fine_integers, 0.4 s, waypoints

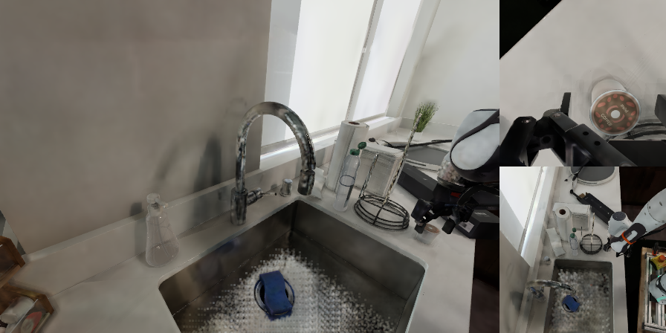R 345 -218 40, -2 1 -100, 53 85 -1, 82. Camera 271 487 434, 75 -52 -42, -55 -83 5
34482,-21773,4001,-8555,-29962,12,8190

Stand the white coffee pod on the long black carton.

35085,-22134,3200,-8552,-30232,-30,8162
